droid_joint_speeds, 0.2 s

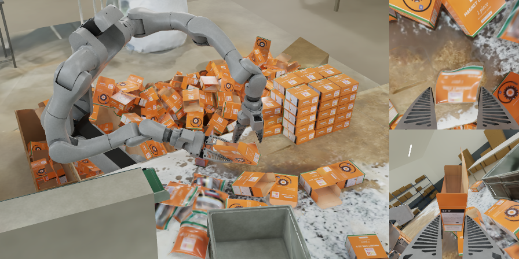R joints -71 -22 -25 -131 47 -2 -35, 550 -83 190, 97 13 -19, -1 -80 -60, 51. L joints -49 5 123 -53 -59 69 -55, 564 132 102, -7 11 -99, -85 -52 0, 106. Camera 908 -1462 1270, -28 78 -56, 94 34 0

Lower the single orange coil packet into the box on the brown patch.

[0.00, 0.00, 0.00, 0.00, 0.00, 0.00, 0.00, 0.61, 0.01, 0.00, 0.00, 0.00, -0.01, -0.01, 0.02, 0.12]
